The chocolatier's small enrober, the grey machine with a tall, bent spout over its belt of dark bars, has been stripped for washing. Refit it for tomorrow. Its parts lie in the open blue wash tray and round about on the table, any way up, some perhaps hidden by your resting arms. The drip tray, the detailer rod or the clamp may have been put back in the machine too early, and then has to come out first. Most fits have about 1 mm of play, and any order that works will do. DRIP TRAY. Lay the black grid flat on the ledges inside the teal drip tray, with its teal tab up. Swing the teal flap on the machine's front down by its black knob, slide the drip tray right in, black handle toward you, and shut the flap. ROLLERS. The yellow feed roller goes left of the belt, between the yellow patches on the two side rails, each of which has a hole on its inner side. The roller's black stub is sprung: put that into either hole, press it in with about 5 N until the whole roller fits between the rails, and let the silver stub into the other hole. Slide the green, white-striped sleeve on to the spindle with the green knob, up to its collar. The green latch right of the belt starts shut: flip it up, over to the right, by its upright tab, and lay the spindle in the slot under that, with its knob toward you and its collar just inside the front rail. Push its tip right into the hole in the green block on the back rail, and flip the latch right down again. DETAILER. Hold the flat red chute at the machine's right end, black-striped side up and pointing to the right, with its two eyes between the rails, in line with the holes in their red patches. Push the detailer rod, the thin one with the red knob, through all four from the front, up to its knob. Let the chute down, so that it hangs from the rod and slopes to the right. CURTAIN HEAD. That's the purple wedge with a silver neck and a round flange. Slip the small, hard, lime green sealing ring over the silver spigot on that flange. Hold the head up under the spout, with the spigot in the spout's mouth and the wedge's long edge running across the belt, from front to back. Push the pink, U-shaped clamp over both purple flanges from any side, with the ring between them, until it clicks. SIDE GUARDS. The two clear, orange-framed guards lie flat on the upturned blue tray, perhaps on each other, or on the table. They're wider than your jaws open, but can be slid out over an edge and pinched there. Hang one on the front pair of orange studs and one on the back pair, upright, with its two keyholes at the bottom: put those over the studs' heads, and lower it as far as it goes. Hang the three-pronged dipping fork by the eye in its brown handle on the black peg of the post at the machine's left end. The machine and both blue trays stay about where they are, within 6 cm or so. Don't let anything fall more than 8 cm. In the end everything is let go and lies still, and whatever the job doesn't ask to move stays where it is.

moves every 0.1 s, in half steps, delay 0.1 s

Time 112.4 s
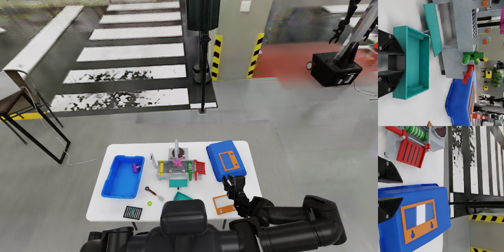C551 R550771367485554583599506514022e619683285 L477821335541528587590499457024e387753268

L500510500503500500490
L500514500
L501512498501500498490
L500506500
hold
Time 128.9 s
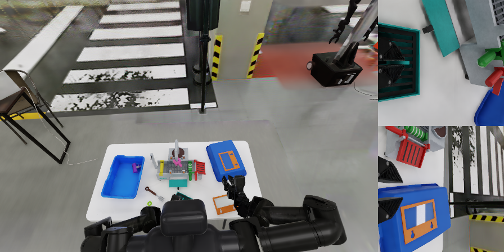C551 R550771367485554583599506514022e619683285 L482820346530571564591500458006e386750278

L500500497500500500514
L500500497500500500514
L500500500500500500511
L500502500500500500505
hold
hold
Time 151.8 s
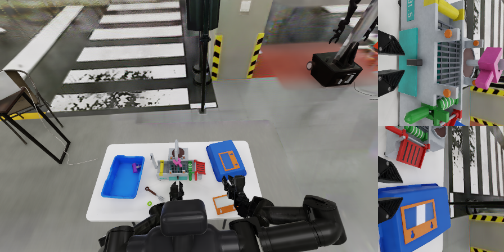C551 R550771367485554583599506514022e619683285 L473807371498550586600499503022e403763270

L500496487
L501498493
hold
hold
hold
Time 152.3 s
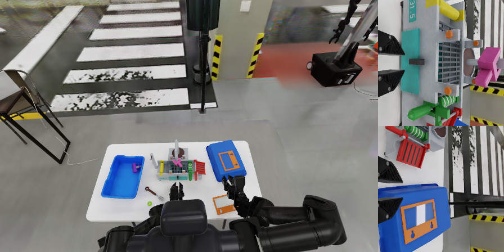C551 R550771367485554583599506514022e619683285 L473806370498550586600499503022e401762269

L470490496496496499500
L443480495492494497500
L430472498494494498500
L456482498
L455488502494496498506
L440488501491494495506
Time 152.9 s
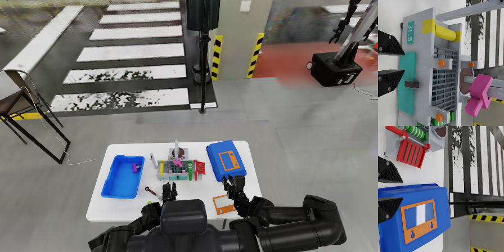C551 R550771367485554583599506514022e619683285 L461803368496556583600497507023e393758267

L424480509494492498500e461472485
L454488507497494498500e480486487
L454494510495494496500
L440494511491494495500
L424488519494492498500
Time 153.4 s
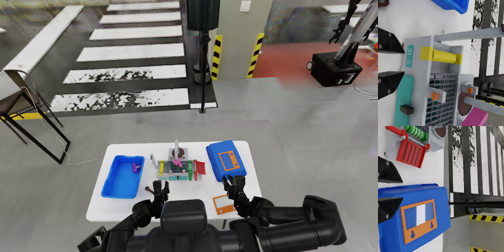C551 R550771367485554583599506514022e619683285 L446801370493562578599494513027e385752266

L453490514
L453496514494496498506
L442500518491494495506
L424496529494492498505e477474500
L452498518
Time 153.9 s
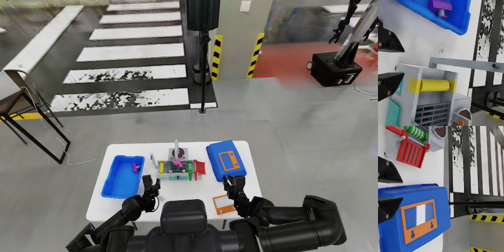C551 R550771367485554583599506514022e619683285 L431799375492566575598492518033e378745266

L449502519496494499500
L444506522492494497500
L426502533494492498500
L451500523
L453502524496496499505
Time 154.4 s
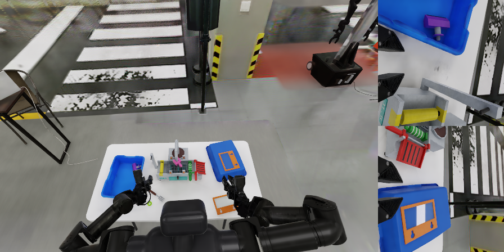C551 R550771367485554583599506514022e619683285 L418800380489570571597492523033e375740268

L446510529492496497505
L428506540494492498500
L455502525497494498500
L458504528497494498500
L450514534494496498500
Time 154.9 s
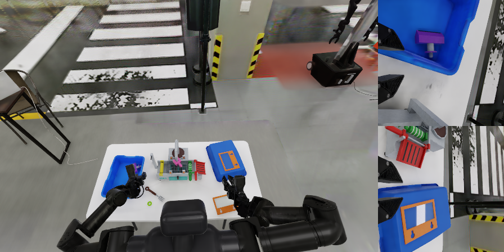C551 R550771367485554583599506514022e619683285 L406803386489574566596490526038e374738271

L441512540494494498500
L459506529
L470508525498496499500e509510515
L474512523e512512517
L474508523497496498500
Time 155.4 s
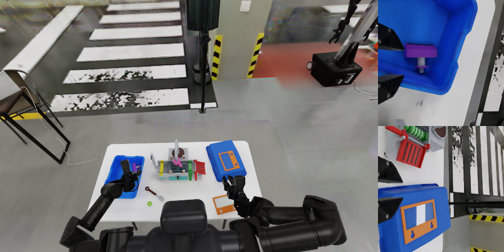C551 R550771367485554583599506514022e619683285 L395807393488577563595490530038e375738277

L477504520
L484502518
L487506513
L490506510498498499500
L490504510
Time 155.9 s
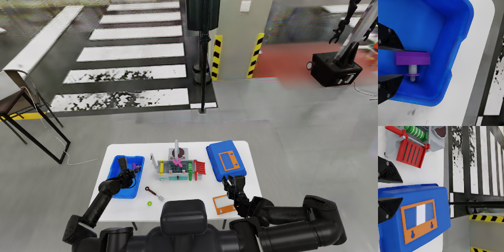C551 R550771367485554583599506514022e619683285 L391808397487578562594490532038e376739280

L491504511
L490504510
L495502506
hold
hold
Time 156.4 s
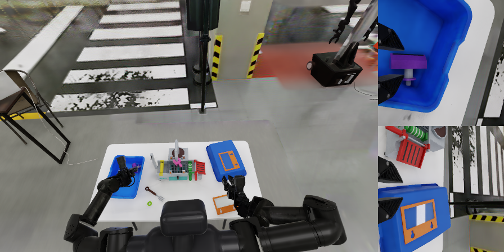C551 R550771367485554583599506514022e619683285 L389809398487578561594490532038e377740281

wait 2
L501528498500500497500
L500550497
L498546493
L499534504
L496526518498500499500
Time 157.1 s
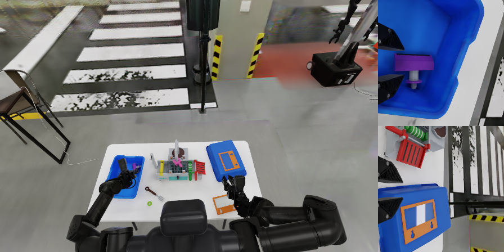C551 R550771367485554583599506514022e619683285 L389818399489578561594489532038e379742282

L496524518
L496518515
L498516512
L498512512
L498508512
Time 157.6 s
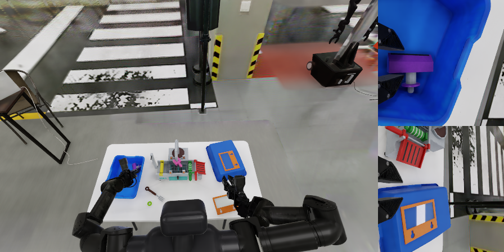C551 R550771367485554583599506514022e619683285 L388822402489579560594489532038e382743286

L497510510
L498510512
L498508509
L501502506
hold
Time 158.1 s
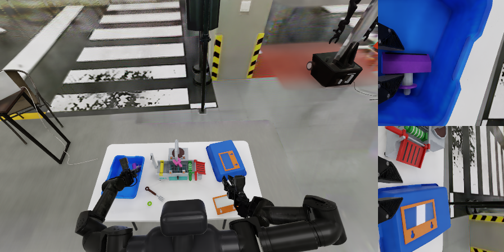C551 R550771367485554583599506514022e619683285 L388824403489579560594489532038e383744288

L499500502501500498463
L499500502501500498463
L498500499500500500470
L498500499500500500470
L498500499500500500470
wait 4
L495470496
L491440495
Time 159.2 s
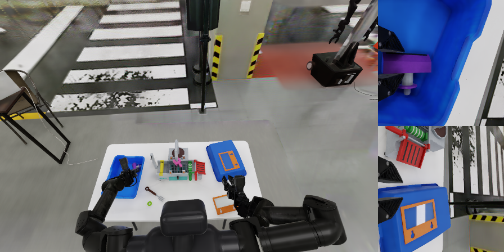C551 R550771367485554583599506514022e619683285 L388823402490579560594488532032e381742286

L502420488506508499490
L519420476508516499490
L540430455510524500490
L556432445511530499490
L564440438511534499490
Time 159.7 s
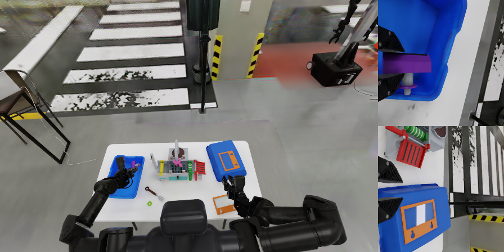C551 R550771367485554583599506514022e619683285 L396802393503574568598485512032e371732275

L563444440511534499490
L559456448508532499490e472448458
L553466455507528501490e481454469
L543474465507522501490
L545476466507524501490
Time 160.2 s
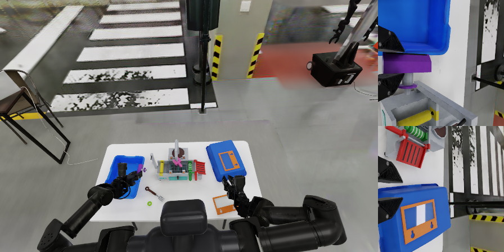C551 R550771367485554583599506514022e619683285 L409792383520568570598484488032e364719267

L551474464507528498490
L542480469506522499490
L542484469504524501490
L557482463506530499490
L543484475504522501490
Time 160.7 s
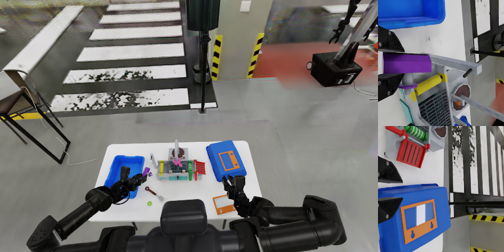C551 R550771367485554583599506514022e619683285 L422786374537564567592485464032e361708266

L544488474504524501490
L555486469506530499490
L543490475503522500490
L544494476503522502490
L558494472503530502490
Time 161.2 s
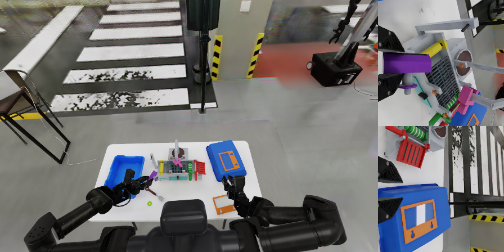C551 R550771367485554583599506514022e619683285 L433785367550563559582487444032e361705266

L548490484503522500490
L547490489504520501490
L560496479504528501490
L551496484503522500490
L549500490503522502490
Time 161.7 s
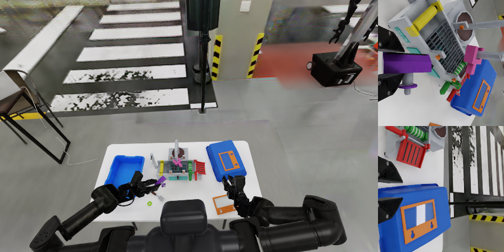C551 R550771367485554583599506514022e619683285 L447785361562563546566489425032e363717267

L561506484503528502490
L556502488503522500490
L552508493502522504490
L560516489501526506490
L557510492500522503490
